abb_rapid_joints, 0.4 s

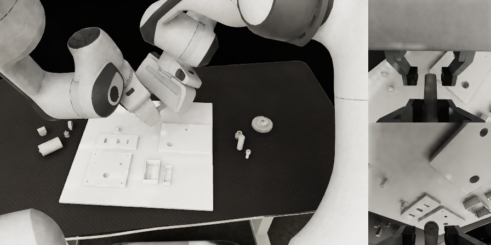R joints 9 37 13 -105 38 123 93, 529 43 110, -37 53 -76, -82 -57 0, 30. L joints 24 25 -39 -140 5 176 86, 507 72 119, 21 -30 -93, -82 -57 0, 14. Camera -122 3 726, 69 -5 -73, -7 -100 0
T_ROB_R: MoveAbsJ [8.5,37.0,12.7,-105.2,37.8,122.9,93.2], vmax, fine, tool0;
T_ROB_R: g_MoveTo 30.3;
T_ROB_L: MoveAbsJ [24.4,25.1,-39.0,-140.3,4.8,175.8,86.0], vmax, fine, tool0;
T_ROB_L: g_MoveTo 13.5;

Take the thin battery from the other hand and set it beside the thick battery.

T_ROB_R: MoveAbsJ [8.3,37.1,12.6,-104.7,37.6,122.3,93.2], vmax, fine, tool0;
T_ROB_R: g_MoveTo 31.0;
T_ROB_L: MoveAbsJ [24.1,25.0,-38.7,-140.3,4.7,176.0,85.9], vmax, fine, tool0;
T_ROB_L: g_MoveTo 0.0;
